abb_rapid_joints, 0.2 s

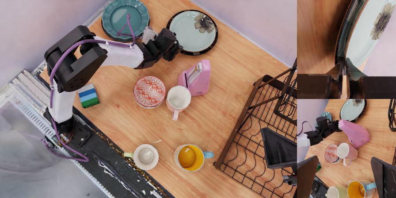R joints 1 68 78 -31 -38 24, 323 -187 358, 73 62 -30, 38 -72 -58, 86. L joints -15 121 68 12 -15 -102, 528 174 34, 78 6 -63, 63 4 78, 3. Camera 132 2 763, 19 17 -97, 65 -76 0
T_ROB_R: MoveAbsJ [0.7,67.9,77.7,-30.9,-38.4,24.2], vmax, fine, tool0;
T_ROB_R: g_MoveTo 85.8;
T_ROB_L: MoveAbsJ [-15.1,120.6,68.3,12.3,-15.0,-101.8], vmax, fine, tool0;
T_ROB_L: g_MoveTo 3.5;

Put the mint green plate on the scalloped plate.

T_ROB_L: MoveAbsJ [-15.9,114.2,65.5,8.0,-15.7,-102.9], vmax, fine, tool0;
T_ROB_L: g_MoveTo 0.0;
